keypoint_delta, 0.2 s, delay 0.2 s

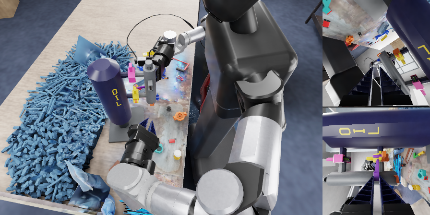R -53 610 499, -40 -3 -91, 0 100 -3, 15. L -46 630 331, 12 44 89, -78 -51 36, 19. Camera 887, 0 85 53, 100 0 0

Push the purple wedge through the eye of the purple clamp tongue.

R499500503501515499501485500 L500500500504502499497497502
